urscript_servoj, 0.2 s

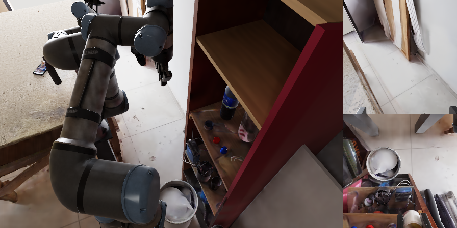R joints -32 -82 -77 -111 90 -120, 329 28 559, 0 0 -100, 3 100 0, 22. L joints -1 -77 -127 -20 74 26, 216 764 407, 29 68 -67, 86 -50 -14, 88. Camera 113 -574 1194, 23 56 -80, 92 -39 0
servoj([-0.5605, -1.4368, -1.3387, -1.9347, 1.5729, -2.0991]) # right
rq_move(190) # right
servoj([-0.0132, -1.3505, -2.2229, -0.3433, 1.2896, 0.4452]) # left
rq_move(0) # left

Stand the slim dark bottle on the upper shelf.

rq_move(255) # right
servoj([0.1710, -1.4508, -2.2950, -0.0673, 1.3003, 0.3773]) # left
